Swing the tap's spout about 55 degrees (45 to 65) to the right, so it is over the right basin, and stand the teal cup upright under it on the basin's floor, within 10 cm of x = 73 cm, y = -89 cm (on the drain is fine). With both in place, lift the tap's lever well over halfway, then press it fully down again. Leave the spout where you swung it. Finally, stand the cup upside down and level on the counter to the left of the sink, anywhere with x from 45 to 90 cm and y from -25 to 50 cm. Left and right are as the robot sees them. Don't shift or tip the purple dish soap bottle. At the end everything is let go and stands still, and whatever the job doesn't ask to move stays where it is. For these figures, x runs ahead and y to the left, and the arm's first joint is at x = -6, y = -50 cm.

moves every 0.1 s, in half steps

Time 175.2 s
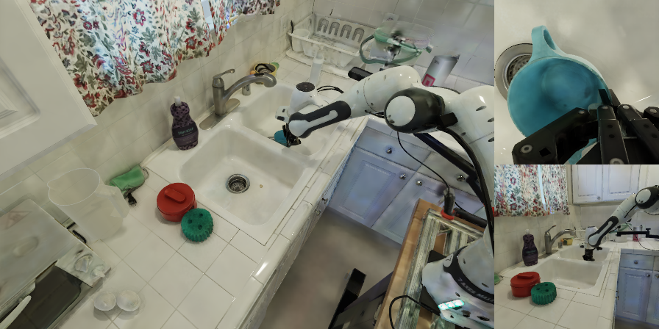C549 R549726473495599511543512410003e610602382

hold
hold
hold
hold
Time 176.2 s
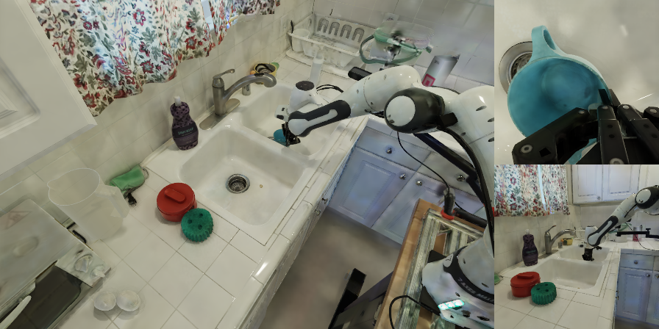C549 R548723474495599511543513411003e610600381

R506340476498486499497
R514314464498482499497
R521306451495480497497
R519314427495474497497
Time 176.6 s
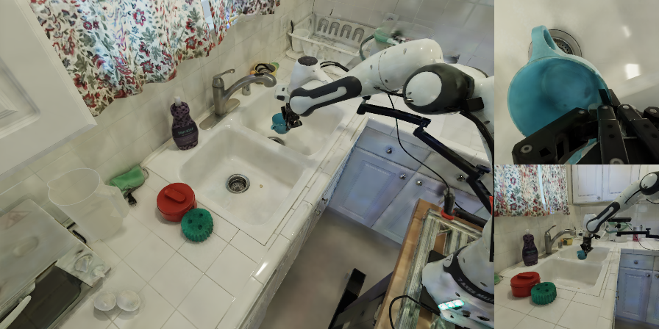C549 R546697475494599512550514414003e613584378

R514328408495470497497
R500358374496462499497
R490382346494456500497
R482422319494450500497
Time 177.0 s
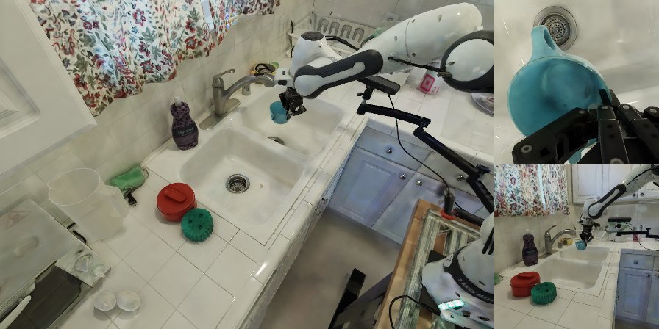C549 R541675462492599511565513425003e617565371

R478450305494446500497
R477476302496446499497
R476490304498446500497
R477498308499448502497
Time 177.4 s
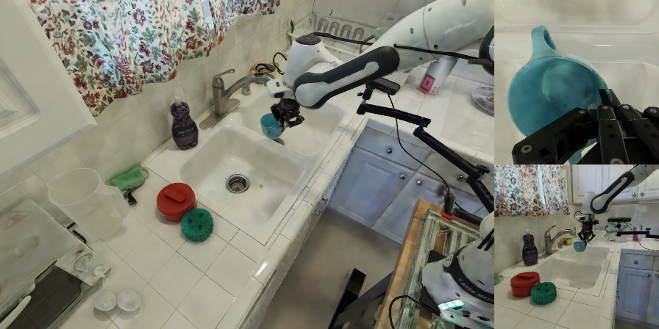C549 R534670439491599507582511444003e619554362

R478498312499448502497
R479496316499450502497
R477492318500450502497
R476492322500452502497
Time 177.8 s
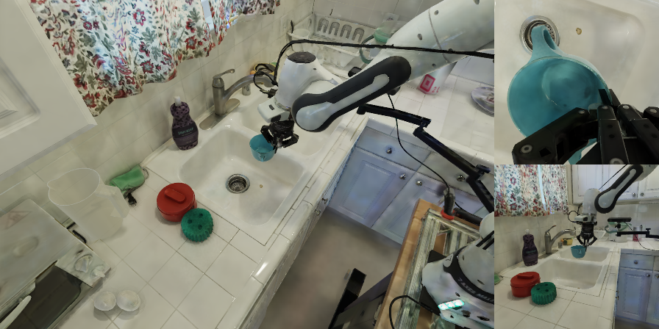C549 R524670408489599502595511472003e618546353

R477492324502452501497
R475494327502454500497
R472496330502454500497
R468496331502456501497
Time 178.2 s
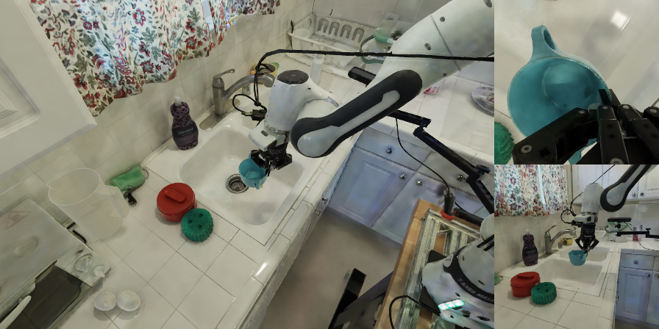C549 R516670382489599499599511497003e616543347

R465498334502456501497
R463498336502458501497
R464500340502458501497
R461500343502458501497
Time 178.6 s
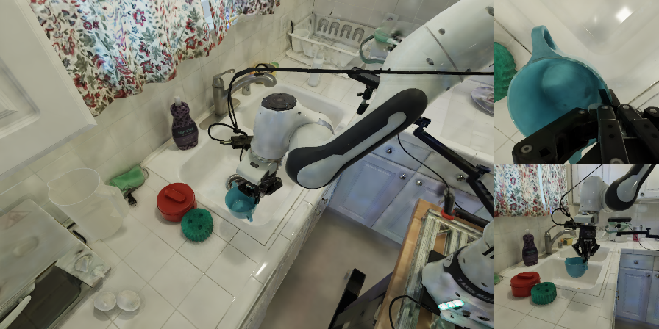C549 R506670356489599496597511520003e611541342

R459502345502458501497
R458506348504458501497
R453508347502458501497
R449512346500458500497
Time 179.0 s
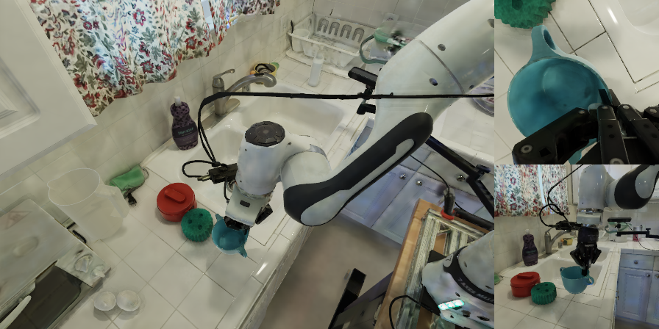C549 R499669331489599496590511541003e605542337

R441514346498460500497
R446544375496466501497
R451574403493472504497
R468592448493484504497
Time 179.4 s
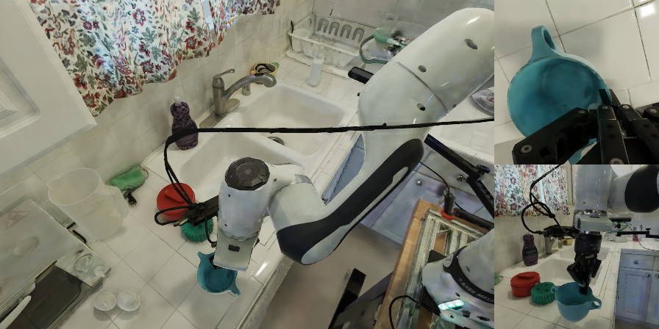C549 R491673311489599494580512558003e597546336

R480598476493494504497
R488584495495500503497
R492568500
R494540500
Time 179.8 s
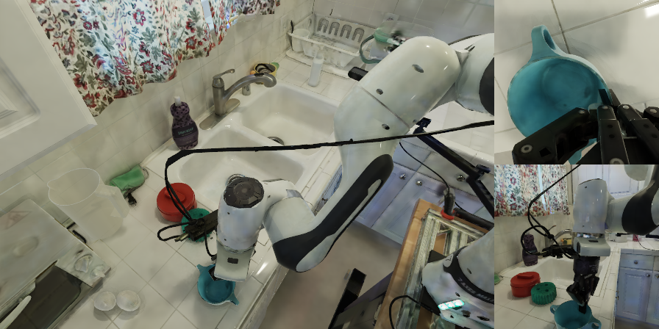C549 R490686310489599491579514560003e590554340

R493520498
R495506497
R498504499
R500504500
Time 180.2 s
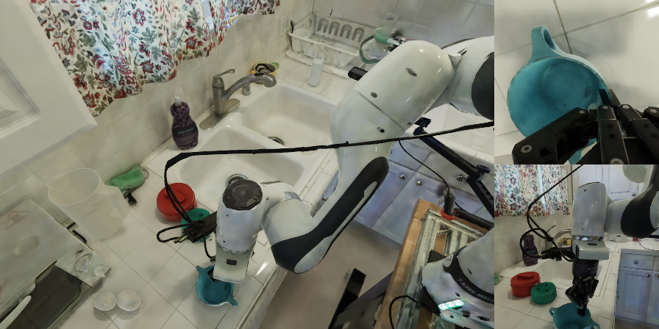C549 R489687309489599491579515560003e589555340

R500506502
R502504501
R502502501
R504502501
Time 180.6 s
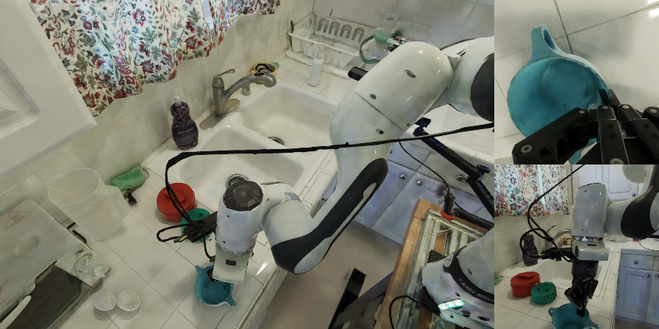C549 R488687309488599491579515559003e589555340

R507502502
R507502502
R507502502
R507502502
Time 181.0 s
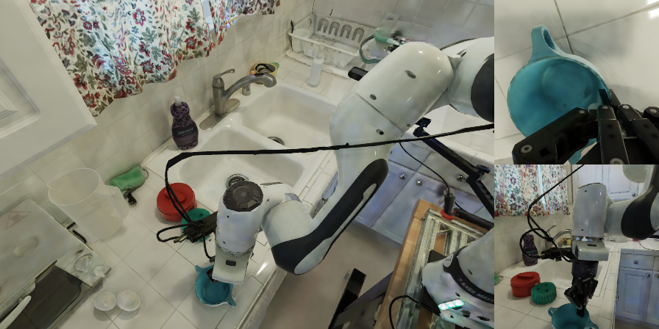C549 R488687309487599491579515559003e588555339

R507502502500500498529
R507502502500500498529
R507502502500500498529
R506500499500500498516
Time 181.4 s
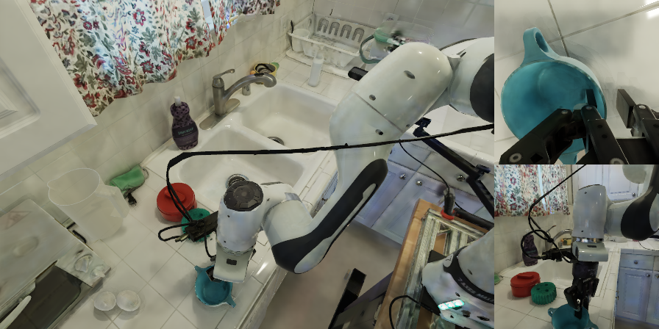C549 R489688310488599492580515559030e588555339

R502496493
R500494494
R500494494
R501494496
R501494496
R501494498
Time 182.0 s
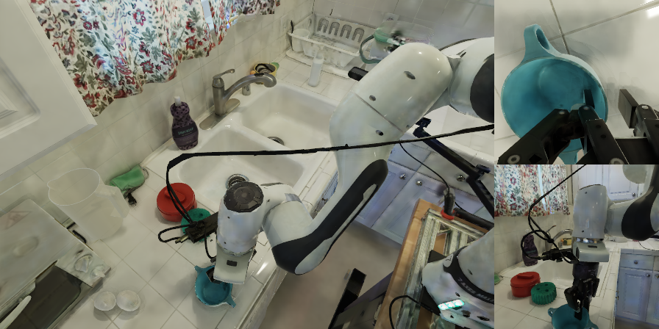C549 R489688309488599491579515559032e588555339

R502496500
hold
R505468505
R510438508
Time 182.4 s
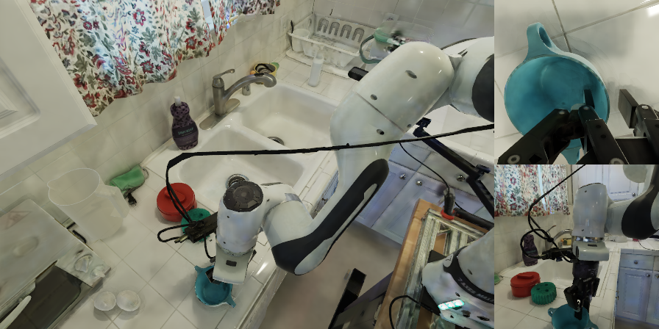C549 R489686309488599491580515558032e589554338

R513418503515498511500
R516412498532496521500
R521432486549494533500
R523448476562496542500
